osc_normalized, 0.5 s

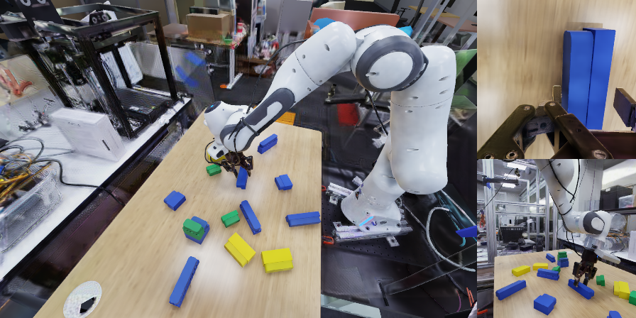R 504 -59 31, -37 2 -93, -93 1 37, 57. Camera 452 489 696, 10 -69 -72, -98 -18 4

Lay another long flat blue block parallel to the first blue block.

[0.003, 0.001, -0.004, 0.000, 0.007, 0.000, -0.30]
